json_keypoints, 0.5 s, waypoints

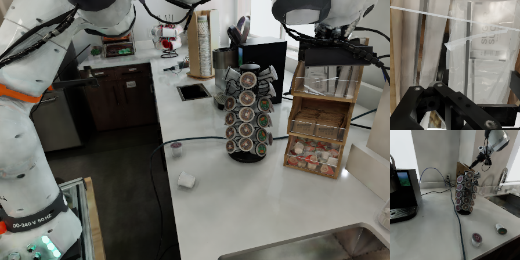R 822 -68 346, 51 46 -73, -69 72 -3, 75. Camera 181 -559 551, 35 80 -48, 90 -44 -8
{"arm": {"points": [759.9, -123.4, 433.4, 854.6, -102.8, 348.0, 788.5, -34.1, 344.7]}}

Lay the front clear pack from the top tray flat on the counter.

{"arm": {"points": [758.8, -123.6, 432.3, 844.5, -92.8, 347.0, 797.0, -43.4, 344.7]}}
